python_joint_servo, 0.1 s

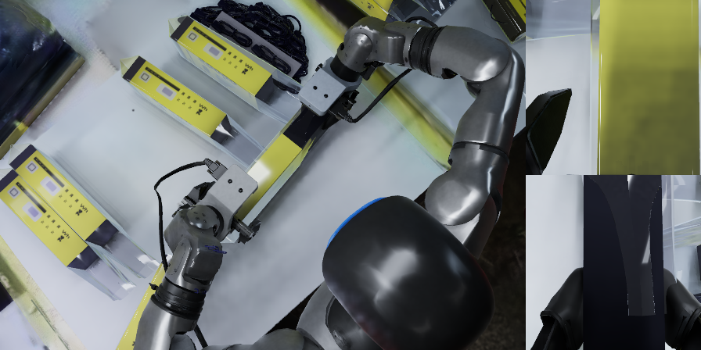R joints -75 -75 91 12 40 -13 59, 251 -150 66, -11 59 -80, 99 16 -1, 37. L joints -47 49 -43 -28 -19 66 -48, 227 43 67, 6 -51 -86, -99 -13 1, 80. Camera 80 114 1017, 16 -14 -98, -66 -75 0
right.servo_j([-1.304, -1.312, 1.581, 0.205, 0.705, -0.230, 1.034])
right.gripper.move(0.037)
left.servo_j([-0.827, 0.853, -0.748, -0.490, -0.331, 1.156, -0.835])
left.gripper.move(0.080)

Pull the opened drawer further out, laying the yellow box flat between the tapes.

right.servo_j([-1.301, -1.313, 1.576, 0.210, 0.710, -0.234, 1.025])
right.gripper.move(0.000)
left.servo_j([-0.854, 0.886, -0.696, -0.542, -0.364, 1.222, -0.869])
left.gripper.move(0.081)
